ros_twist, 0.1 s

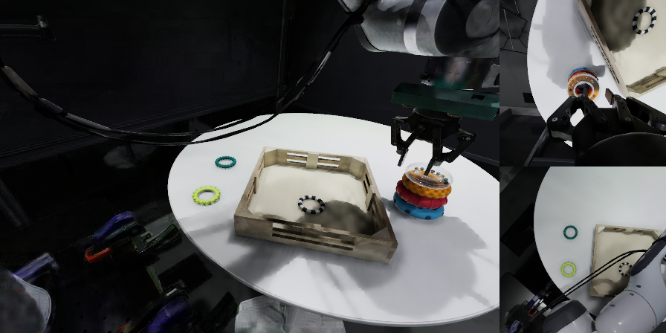R 724 -238 99, 0 0 -100, -4 100 0, 47. Camera 169 -328 361, 57 64 -52, 75 -66 0

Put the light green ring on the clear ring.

twist: {linear: {x: -0.035, y: 0.028, z: 0.118}, angular: {x: 0.00, y: 0.00, z: 0.00}}
gripper: {position: 0.047}
